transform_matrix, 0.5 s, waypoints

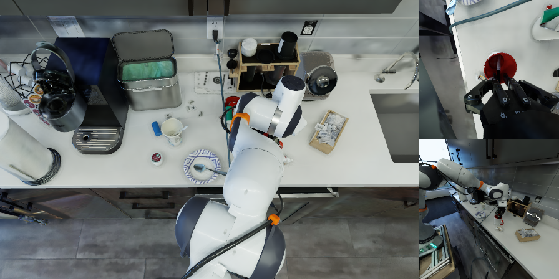R 628 -272 115, -3 -1 -100, 100 -2 -3, 27. Camera 143 -49 1061, 45 2 -89, 3 -100 0
matrix: 0.021 0.999 -0.029 0.628 1.000 -0.021 -0.011 -0.272 -0.011 -0.029 -1.000 0.115; gripper: 0.027

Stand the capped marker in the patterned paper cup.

matrix: 0.034 0.999 -0.003 0.627 0.999 -0.034 0.000 -0.268 0.000 -0.003 -1.000 0.096
